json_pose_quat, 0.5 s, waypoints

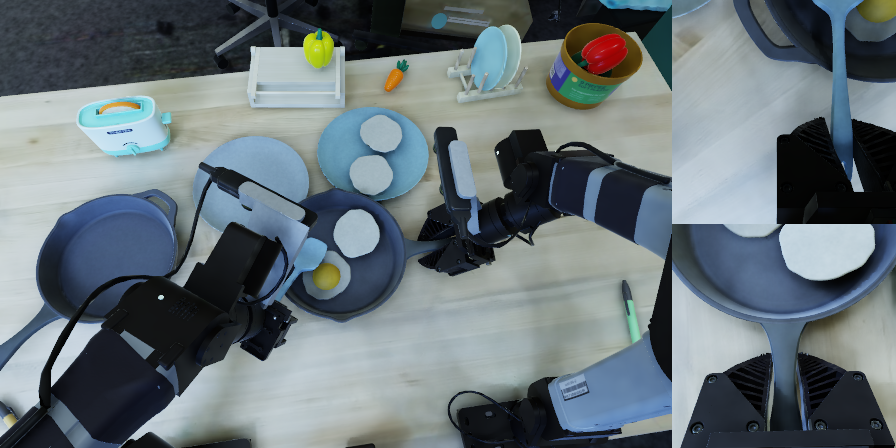R 273 -145 23, 2 66 -75, 100 -9 -4, 21. L 196 107 58, 23 -16 -96, -60 -80 -1, 17. Camera 58 25 655, 41 -5 -91, -13 -99 0
{"right": {"position": [0.273, -0.145, 0.023], "rotation": [0.252, -0.696, -0.626, -0.244], "gripper": 0.021}, "left": {"position": [0.196, 0.107, 0.058], "rotation": [0.039, 0.939, -0.315, 0.133], "gripper": 0.017}}

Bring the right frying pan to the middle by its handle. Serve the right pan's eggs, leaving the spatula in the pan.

{"right": {"position": [0.272, -0.143, 0.023], "rotation": [0.251, -0.694, -0.628, -0.247], "gripper": 0.000}, "left": {"position": [0.202, 0.103, 0.057], "rotation": [0.043, 0.938, -0.314, 0.143], "gripper": 0.000}}
